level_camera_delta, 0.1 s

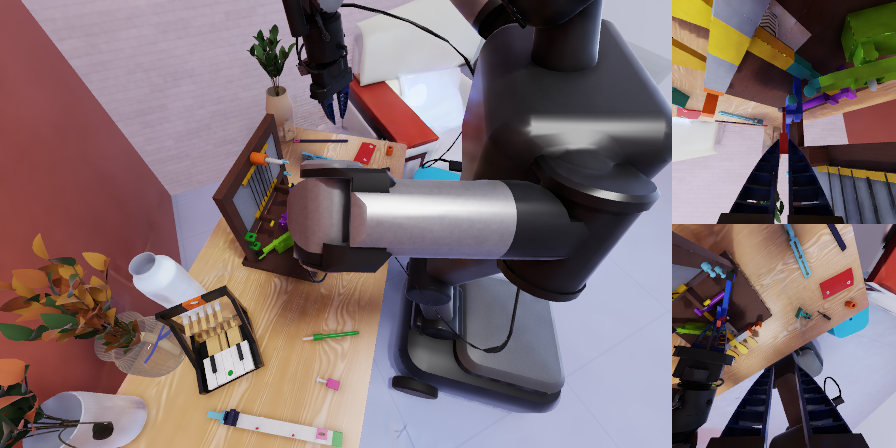R 3 462 664, 14 99 1, 71 -11 70, 26. L -106 666 557, -31 70 64, -90 -1 -43, 10. Camera 796, -1 83 56, 100 1 0

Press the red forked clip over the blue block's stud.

R500500500500500500501 L500502500500500500490
